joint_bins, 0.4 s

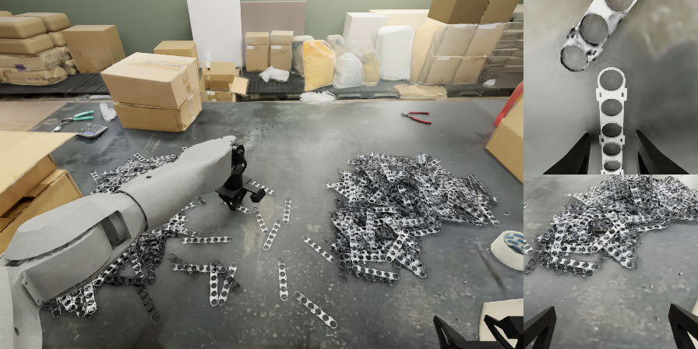R joints 45 -4 -17 146 -12 -33 7, 344 -309 122, 93 -1 -37, -1 -100 2, 89. L joints 69 26 -80 -55 -17 -1 79, 746 152 12, 0 0 -100, -86 51 0, 35. Torso joints -236. Base. Camera 155 59 637, 77 1 -64, 0 -100 -1

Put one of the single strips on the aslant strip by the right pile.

128 128 128 128 128 128 128 252 128 128 128 128 128 128 127 76 128 128 128 128
